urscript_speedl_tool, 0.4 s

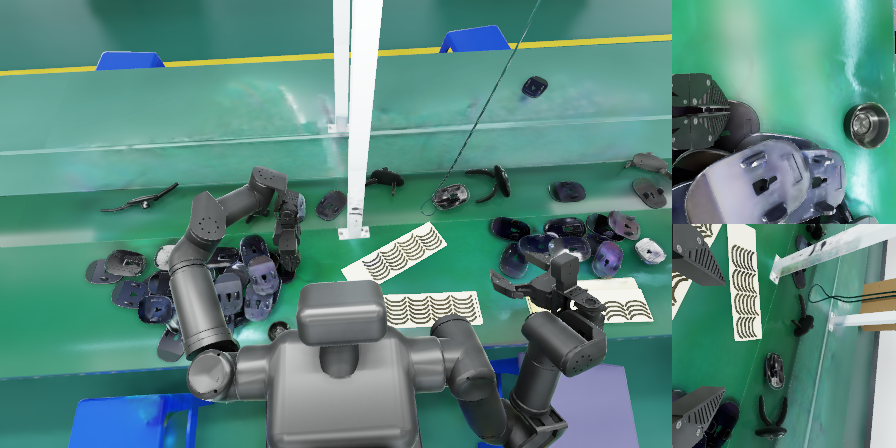R 431 970 394, -36 59 72, 90 2 43, 108. L -158 1198 475, 0 95 -32, -100 0 -1, 6. Camera 1226, -1 89 46, 100 1 0

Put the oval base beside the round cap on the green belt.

speedl(in_tool([0.000, 0.000, 0.000, 0.00, 0.00, 0.00]), a=5) # right
rq_move(0) # right
speedl(in_tool([-0.033, -0.083, -0.014, 0.00, 0.00, 0.01]), a=5) # left
rq_move(255) # left
